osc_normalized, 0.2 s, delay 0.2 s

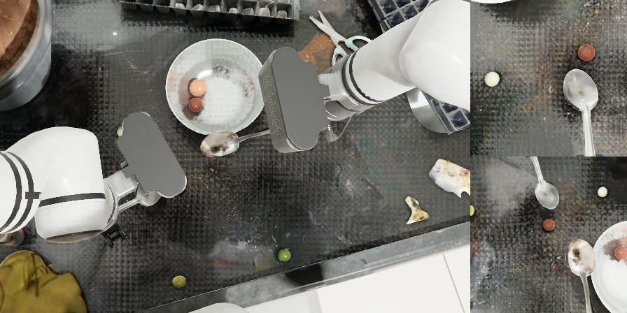R 309 -150 145, 8 33 -94, 100 -3 7, 10. L 259 105 80, 7 10 -99, -96 -28 -9, 13. Camera 144 -33 873, 19 -7 -98, -25 -97 2

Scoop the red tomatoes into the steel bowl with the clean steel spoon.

[-0.031, 0.017, -0.082, 0.041, 0.000, 0.031, 1.00, -0.002, 0.001, -0.001, 0.000, 0.000, 0.000, 1.00]
